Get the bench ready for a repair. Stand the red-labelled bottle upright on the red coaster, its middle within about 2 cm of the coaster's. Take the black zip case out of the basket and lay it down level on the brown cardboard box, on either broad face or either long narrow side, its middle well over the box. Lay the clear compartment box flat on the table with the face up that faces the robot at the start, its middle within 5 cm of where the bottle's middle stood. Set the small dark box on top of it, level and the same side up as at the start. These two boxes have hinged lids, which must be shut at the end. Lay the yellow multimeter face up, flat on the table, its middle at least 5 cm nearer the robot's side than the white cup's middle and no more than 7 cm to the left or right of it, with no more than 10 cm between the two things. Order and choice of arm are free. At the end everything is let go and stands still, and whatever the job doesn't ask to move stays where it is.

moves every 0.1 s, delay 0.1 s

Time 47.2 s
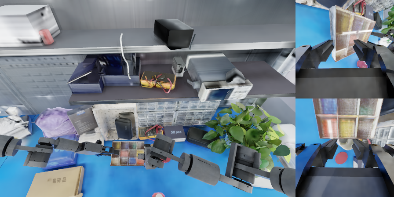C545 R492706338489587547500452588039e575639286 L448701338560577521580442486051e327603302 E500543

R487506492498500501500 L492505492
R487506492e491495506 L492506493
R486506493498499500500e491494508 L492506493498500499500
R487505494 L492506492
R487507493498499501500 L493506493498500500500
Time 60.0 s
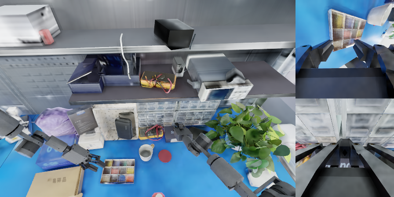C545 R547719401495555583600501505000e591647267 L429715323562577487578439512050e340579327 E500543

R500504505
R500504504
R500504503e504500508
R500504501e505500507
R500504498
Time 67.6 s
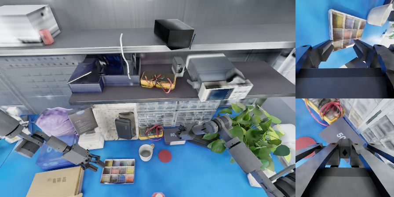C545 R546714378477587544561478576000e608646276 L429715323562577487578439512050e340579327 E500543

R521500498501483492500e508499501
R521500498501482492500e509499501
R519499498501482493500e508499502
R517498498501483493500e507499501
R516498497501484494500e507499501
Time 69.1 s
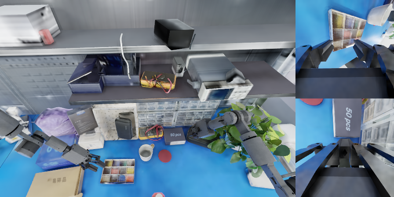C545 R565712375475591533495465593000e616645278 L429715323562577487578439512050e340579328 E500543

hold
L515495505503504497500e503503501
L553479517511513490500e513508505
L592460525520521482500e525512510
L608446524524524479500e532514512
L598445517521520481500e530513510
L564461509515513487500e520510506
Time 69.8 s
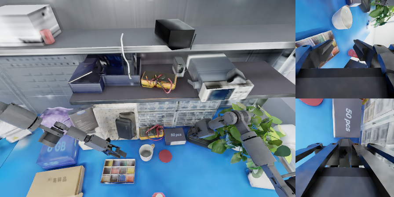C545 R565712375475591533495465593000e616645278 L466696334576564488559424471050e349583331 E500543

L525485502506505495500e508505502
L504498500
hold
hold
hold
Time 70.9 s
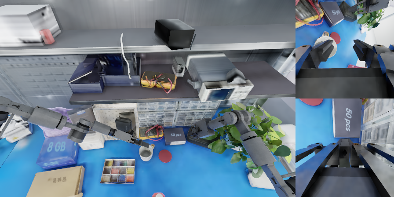C545 R565712375475591533495465593000e616645278 L497694349580560500551432447050e367598330 E500543

L574511544512486498500e560553471
L561516539508482500500e560551463
L541524529503480502500e556544458
L522533518497479503500e549536456
L510537505496482505500e542528458
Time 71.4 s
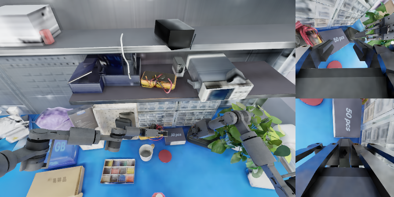C545 R565712375475591533495465593000e616645278 L527703372574558534567441456050e396622315 E500543

L501533498495486505500e531519467
L500523493496492503500e519511479
L501509494e507504492
L500502498
hold
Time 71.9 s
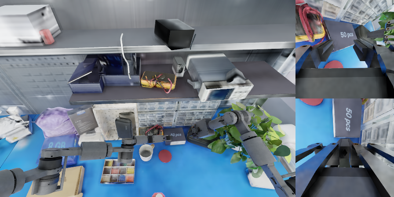C545 R565712375475591533495465593000e616645278 L529714371564564542577443471050e409630302 E500543

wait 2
R499506502500500500540 L500502501
R499512505500500500540 L499503501
R499510504500500500540 L500502501
R499510504500500500540 L500503501
R499512505500499500533 L500503501
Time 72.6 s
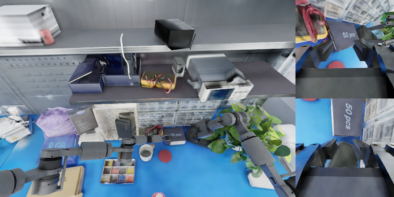C545 R566715377475591533496465593045e616645278 L527716372563565543577443471050e409630302 E500543

R499510505500500500522 L500503501
R499510505500500500509 L500503500
R498512505 L500503500
R499510504 L499502501e501497504
R499509503 L500505503e504497504
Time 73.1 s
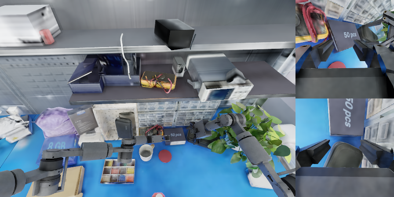C545 R566721380475591533495465593072e614645280 L528717372563565542577443472050e410630302 E500543

R499510504 L501507504
R499510504 L502507504
R499510504 L502508504
R498512505 L502508505
R498513505 L501509505
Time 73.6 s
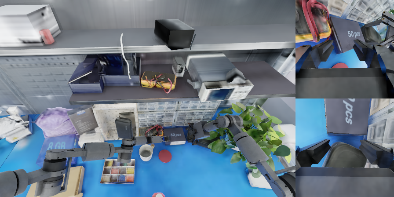C545 R565726382475591533495465593072e613644281 L527722374563565542577443472050e415629301 E500543

R498512505 L502509504
R499509504 L501508504
R498506503 L504504502
R496504502 L506503501
R495502501 L507501500
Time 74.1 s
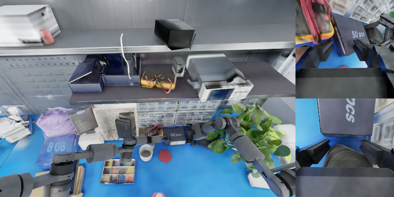C545 R564731383475591533495465593072e611644283 L528726376563565542577443472050e422628297 E500543

R496500500 L507499499
R495499500 L506497499
R495499500 L505496498
R495499500 L506496498
R494499499 L505497498
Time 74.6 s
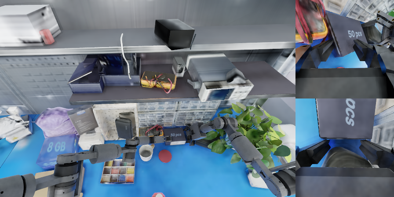C545 R562732383475591533494464593072e610644284 L531725376563565542577443472050e427627296 E500543

R496499499 L503498499
R498499499 L501498499
R499498499 L501497499
R499493499 L501492499
R499488498 L502487498
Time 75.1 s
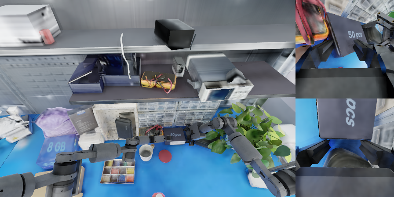C545 R562731383476591533495465593072e610644283 L530724376562566543578444473050e424627298 E500543

R499486499 L500487499
R499487498 L500486499
R498492499 L501491500
R498498500 L501498500
hold
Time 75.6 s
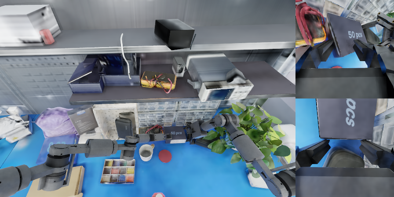C545 R562725382476591533496465593072e610644283 L530718376562565543578444473050e417626304 E500543

L501499499
hold
L502499499
L502499499
hold
R499496496 L501495495
R500491491 L501491491
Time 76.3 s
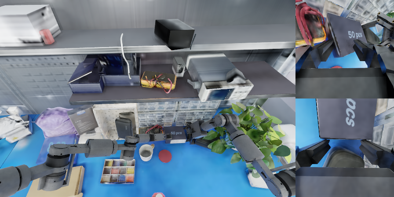C545 R562725382476591533495465593072e611644283 L530718375562566543578444473050e416626304 E500543

R500490490 L501490491
R500490490 L502490490
R500491491 L502490491
R497492490 L498491490
R494493490 L495491490
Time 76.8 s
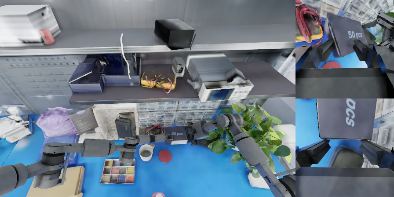C545 R562720377476591533495465593072e612645279 L531713371562565543578444473050e411627306 E500543

R492492490 L493492490e485499508
R491492491 L493492491e486498508
R492492491 L494492492
R491494492 L493493492
R489495492 L491494492
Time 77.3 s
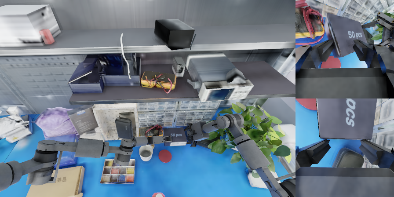C545 R559716373476591533495465594072e611646276 L527709366562565543578444473050e403627308 E500543

R489494492 L490494493
R489494491 L490494492
R489494492 L491494492
R488495492 L491495492
R488495492 L490494492
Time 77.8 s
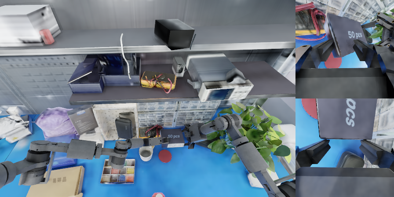C545 R553713368476591533495465594072e608647274 L522706361562565543578444473050e396628308 E500543

R488495492 L489494492
R488495493 L490495493
R487495493 L490495493
R488495492 L490495493
R487495492 L489495493
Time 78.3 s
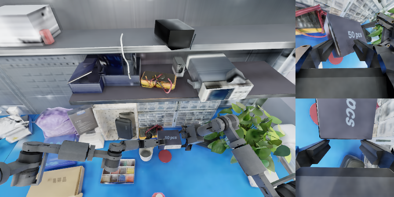C545 R548710364476591533495465594072e605647272 L516703358562565543578444473050e389629308 E500543

R487496493 L489495492
R487496493 L489495493
R487495493 L489495493
R487495492 L489496493
R487496493 L489496493
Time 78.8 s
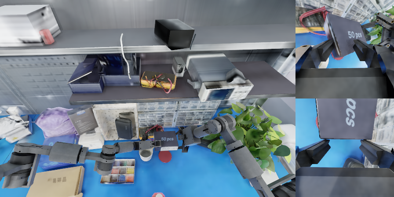C545 R542708361476591533495465594072e601647270 L511701354562565543578444473050e382629307 E500543

R487496493500501501500 L489496493
R487496493 L489496493
R487496492 L489496493
R487496493 L490496493500501500500
R487496493 L489496493
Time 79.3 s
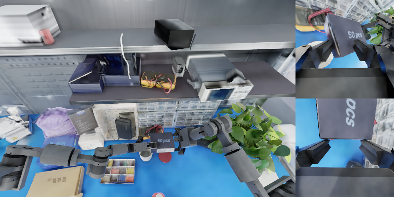C545 R536706357476591533496465594072e597647268 L504699350562566543578444473050e375629305 E500543

R487497493 L489496493
R486497493e498500503 L488496493
R487497493e500500505 L489497494
R487496494 L489497494
R486497494 L489497493
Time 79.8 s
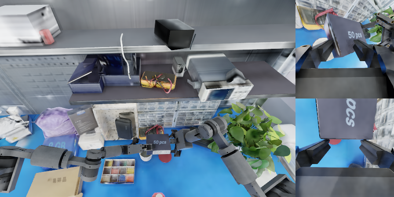C545 R530705354476591533497465594072e595647268 L499697347562566542578444472050e369629304 E500543

R486497493 L488497493500501500500
R487497493 L489497493
R487498493e499500505 L489498493
R487498494500501500500e500500507 L489498493
R486498494 L489498493
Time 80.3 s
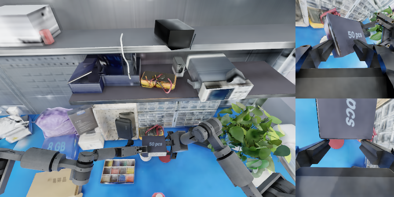C545 R523703350476591533497465594072e592647268 L492696343562566542578444472050e362628301 E500543

R485498494 L488498494
R486498493 L488498494
R487497493e499500506 L489498493
R486498494e501499508 L489498493500501500500
R486499495 L488499493
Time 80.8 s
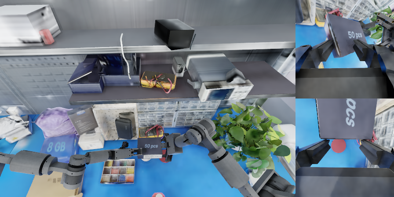C545 R517702346477592533497466594072e590646269 L485695340562566542578444472050e355628298 E500543

R486499494 L488499494
R485499493 L488499493
R486499494e499499508 L489499493
R486500494e500499510 L488500494
R486500495 L488500494
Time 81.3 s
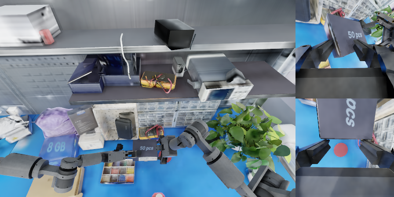C545 R510702343477592533498466594072e587646271 L479695337562566542578445471050e349626295 E500543

R485500494 L488500493500501499500
R486500494 L488500494
R486500494500501501500e498498509 L488500494
R486501495e500498512 L489501493
R486501496 L489501494
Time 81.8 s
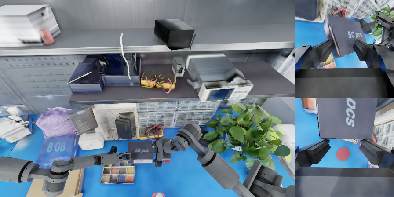C545 R504703340477592533499466594072e585645273 L473695334563566541578444470050e342625292 E500543

R486501495 L488501494
R485500494 L488501493e488499486
R486501494e496497510 L488501493e488499486
R486502494e498497513 L488502493
R486502496 L489502494
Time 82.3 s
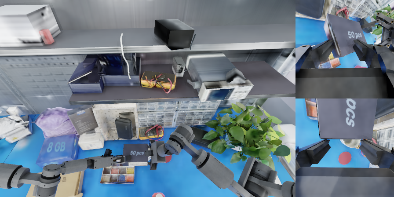C545 R497704337477592533498466594072e582644275 L465696331563566541577444470050e336623285 E500543

R485502495 L489502494
R486502495 L489502494
R486502494e495496510 L488503493
R486503495e496496513 L489504493
R486504496 L489504494
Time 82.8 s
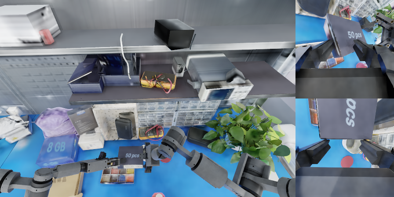C545 R490706334477592533498466594072e579642278 L459698328563566541577444470050e331621280 E500543

R486504495 L489505494
R487504495 L489505494
R486504495e494496510 L489505494
R487506495e495495512 L490506494
R488507497 L491507494
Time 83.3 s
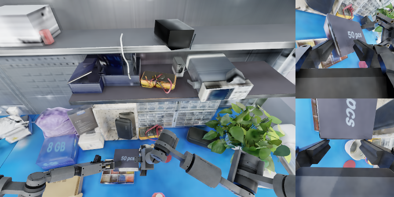C545 R484709331477592533499466594072e575641280 L453701325563566541577444470050e326620274 E500543

R488508496 L491508494
R488508496 L491509494
R488507496e494495508 L491509494
R490508496e496495511 L493509495
R491509498 L494509496
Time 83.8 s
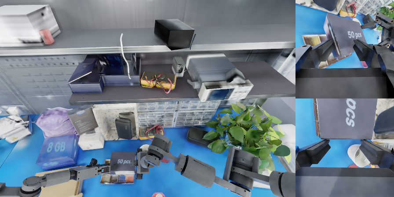C545 R479713329477592533499466594072e572639282 L448706323563566541577444470050e324619268 E500543

R492508498 L495508496
R493507497 L496508496
R493507498 L496508496
R493507498e496496509 L497506497
R494505498e497496511 L498505498
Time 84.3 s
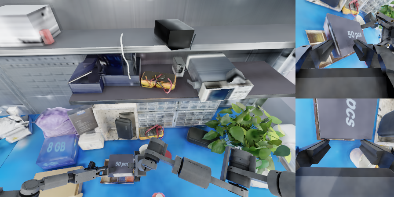C545 R476718327477592533498466594072e570638282 L445710321563566541577444470050e324620263 E500543

R495504499 L498504498
R495504499 L498504498
R495504499 L498504497
R496504499 L498504498
R496503499e498496508 L499503498
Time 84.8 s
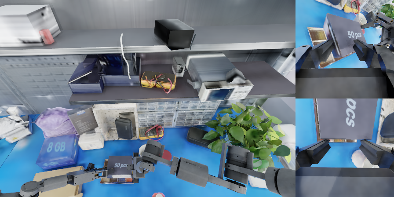C545 R475720327477591533498466594072e569637284 L443713320563566541577444470050e324621259 E500543

R496503499e498496510 L499503498
R496502500 L499503499
R497502500 L499502499
R496502499 L500502498
R496502499 L500502498
